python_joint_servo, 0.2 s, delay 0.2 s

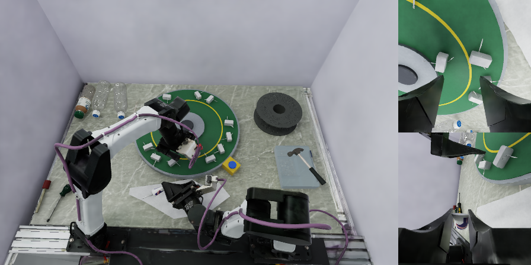R joints 80 102 25 69 48 75, 169 71 115, 85 53 -9, 12 -35 -93, 26. L joints -36 115 95 -66 13 86, 323 68 88, -7 -24 -97, -85 52 -7, 63. Camera -104 -44 867, 54 2 -84, 3 -100 0
right.servo_j([1.403, 1.783, 0.438, 1.204, 0.838, 1.314])
right.gripper.move(0.026)
left.servo_j([-0.622, 2.004, 1.663, -1.151, 0.234, 1.498])
left.gripper.move(0.063)

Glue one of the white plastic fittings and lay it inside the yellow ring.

right.gripper.move(0.020)
left.servo_j([-0.583, 1.947, 1.612, -1.258, 0.318, 1.912])
left.gripper.move(0.064)
